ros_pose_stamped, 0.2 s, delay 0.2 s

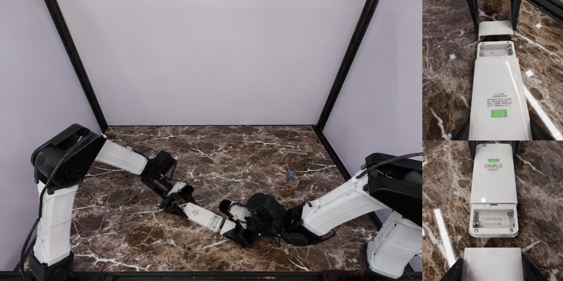R 163 -55 22, 31 68 -67, 90 -43 -1, 54. L 231 83 19, -36 -75 -55, -90 44 0, 54. Camera -173 2 678, 76 1 -65, 0 -100 0
right_pose: {position: {x: 0.1629, y: -0.0545, z: 0.0224}, orientation: {x: -0.774, y: -0.483, z: -0.342, w: 0.223}}
right_gripper: {position: 0.0540}
left_pose: {position: {x: 0.2314, y: 0.0834, z: 0.0195}, orientation: {x: 0.466, y: -0.746, z: 0.254, w: 0.403}}
left_gripper: {position: 0.0543}

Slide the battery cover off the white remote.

right_pose: {position: {x: 0.1486, y: -0.0837, z: 0.0183}, orientation: {x: -0.772, y: -0.482, z: -0.347, w: 0.224}}
right_gripper: {position: 0.0424}
left_pose: {position: {x: 0.2316, y: 0.0834, z: 0.0195}, orientation: {x: 0.465, y: -0.746, z: 0.253, w: 0.403}}
left_gripper: {position: 0.0420}
